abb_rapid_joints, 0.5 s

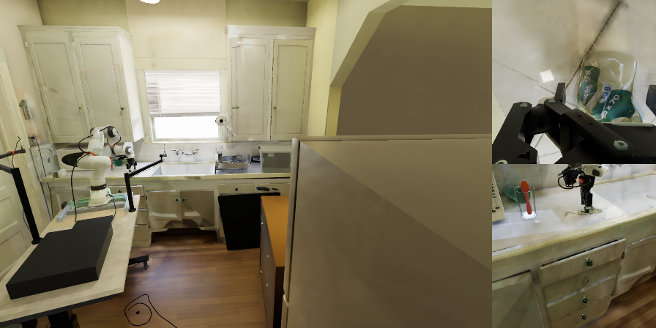R joints -13 33 -6 -107 5 141 101, 612 -202 205, 2 -1 -100, 84 -55 2, 79. Camera -2189 -565 1070, 90 -33 -30, -35 -94 0
MoveAbsJ [-12.5,32.8,-5.9,-106.8,5.1,141.4,101.3], vmax, fine, tool0;
g_MoveTo 79.4;

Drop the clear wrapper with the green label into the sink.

MoveAbsJ [-12.9,35.6,-5.5,-105.7,5.6,143.9,100.9], vmax, fine, tool0;
g_MoveTo 79.0;
